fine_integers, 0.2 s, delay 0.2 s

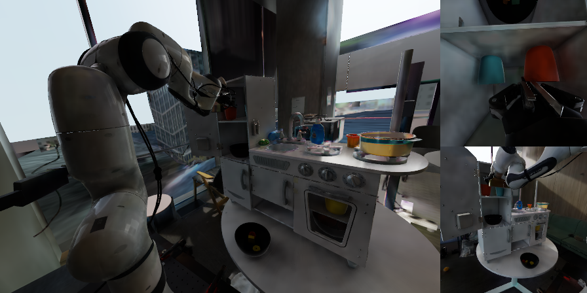R 741 134 690, 89 -17 -42, 20 98 5, 6. Camera -75 -370 681, 75 61 -24, 60 -79 -11
74063,13400,69012,2372,19958,-846,580

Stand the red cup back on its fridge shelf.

70387,13904,71109,2380,19952,-913,2617
